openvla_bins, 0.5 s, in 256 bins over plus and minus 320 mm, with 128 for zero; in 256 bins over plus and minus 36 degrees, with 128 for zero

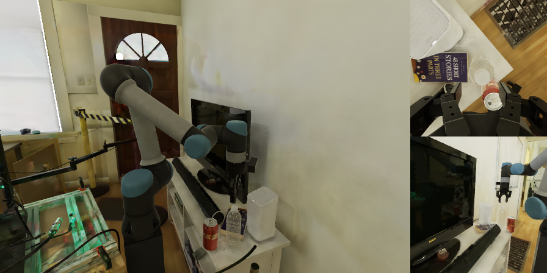R 120 239 787, 1 97 25, -35 24 -91, 54. Camera 676, 0 -97 -25

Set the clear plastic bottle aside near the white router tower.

128 128 128 128 128 128 162
